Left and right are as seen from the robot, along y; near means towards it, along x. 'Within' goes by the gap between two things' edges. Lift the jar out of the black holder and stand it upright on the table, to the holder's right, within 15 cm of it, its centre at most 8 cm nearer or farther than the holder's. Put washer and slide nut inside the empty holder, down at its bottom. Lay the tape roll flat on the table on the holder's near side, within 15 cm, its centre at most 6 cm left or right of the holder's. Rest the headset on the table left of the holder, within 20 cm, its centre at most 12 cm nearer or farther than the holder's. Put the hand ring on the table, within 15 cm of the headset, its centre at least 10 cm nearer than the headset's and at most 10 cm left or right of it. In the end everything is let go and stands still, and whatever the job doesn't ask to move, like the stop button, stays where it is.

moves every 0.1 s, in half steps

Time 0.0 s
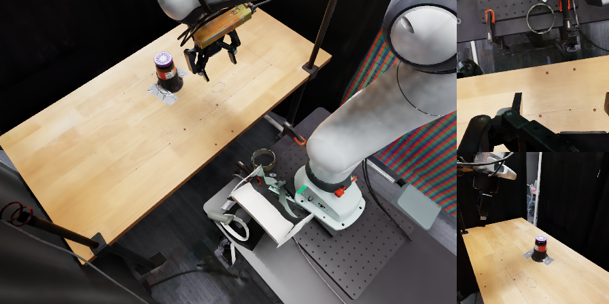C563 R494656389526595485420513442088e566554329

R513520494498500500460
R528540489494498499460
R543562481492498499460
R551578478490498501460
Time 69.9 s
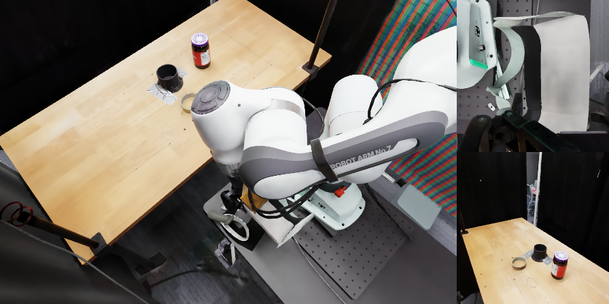C563 R517673304527595487428511431088e611568317

R498504484503506504500
R496500487503506506500
R493498491503506506500
R489496493505504507500
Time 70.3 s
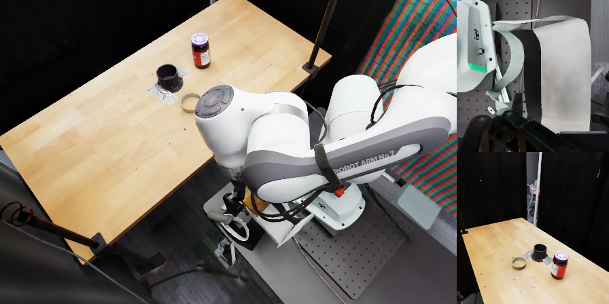C563 R518674303527595487428511432088e612569316

R489494493505504507500
R489494491503504504500
R489496493503502504500
R489496495
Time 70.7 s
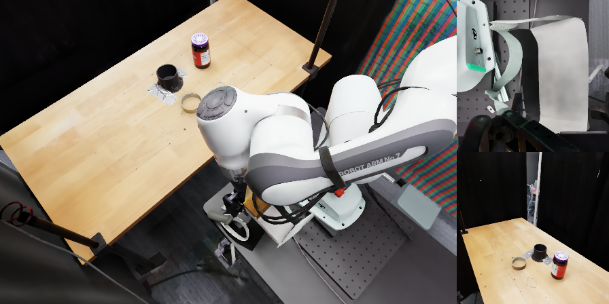C563 R517673303525596488427511433088e613570316

R492498497
R494498497
R496498499
hold
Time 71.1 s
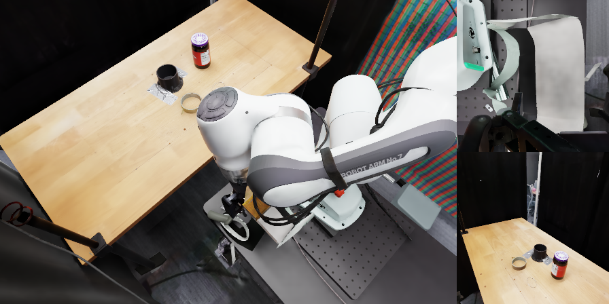C563 R517673302524596488426510433088e613570317

hold
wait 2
R508516499
R515532496
R519542496
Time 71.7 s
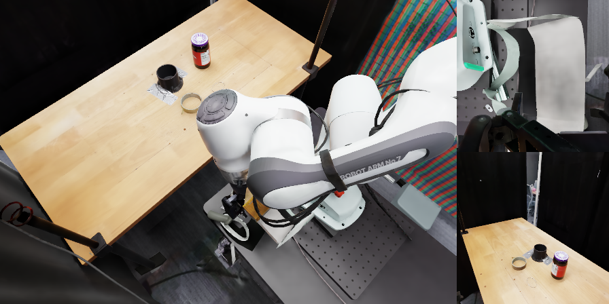C563 R517675302525596489427511433088e613569317

R525550497498498500500
R526548499
R526546501
R518532502
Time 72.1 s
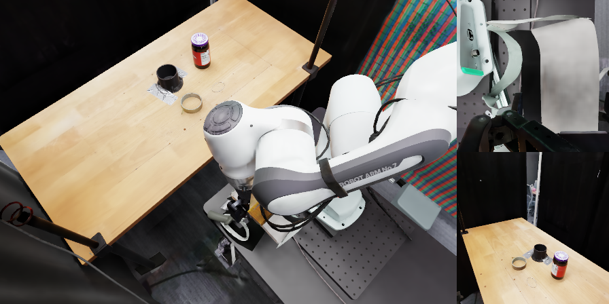C563 R520680302525596489427512433088e612569318

R514530502e509508491
R512528500e505508489
R510530499
R507524505
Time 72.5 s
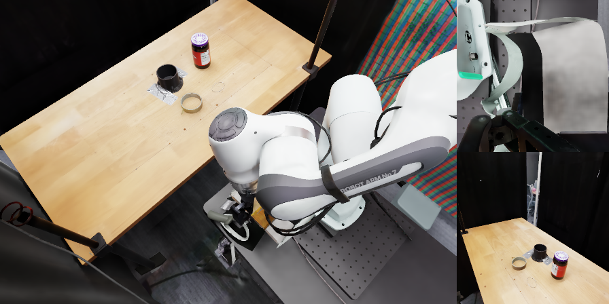C563 R522684301525596489427512433088e613569317

R505522505
R505522505
R508524503
R508526503e498502486
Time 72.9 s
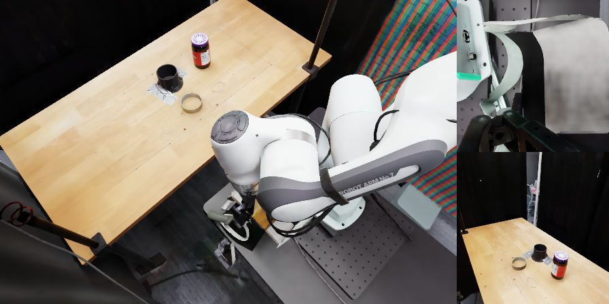C563 R522686301525596489427512433088e612569317

R508522503e500504484
R505516505
R501510508
R499506508
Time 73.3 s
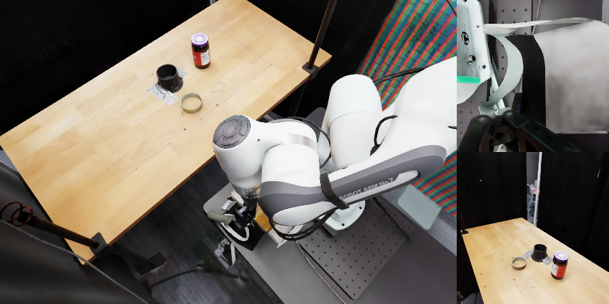C563 R523688300525596489427512433088e612569316

R499506508
R499506508
R499504506
hold
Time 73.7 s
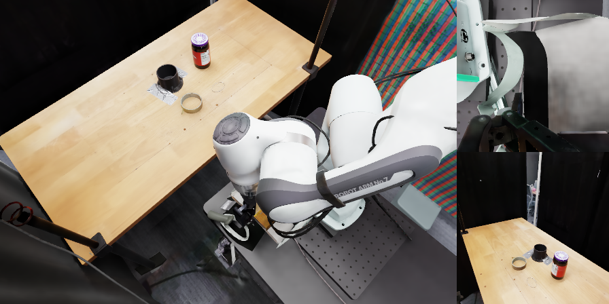C563 R523689301525596488427511432088e612569315

hold
hold
hold
R500498500502500500460
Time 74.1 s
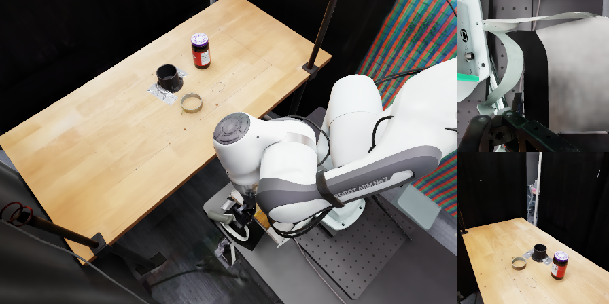C563 R523689301525596488427510432086e612569315

R500498500502500500460
R500498500500500500460
R502500500500500500460
R502500500500500500460
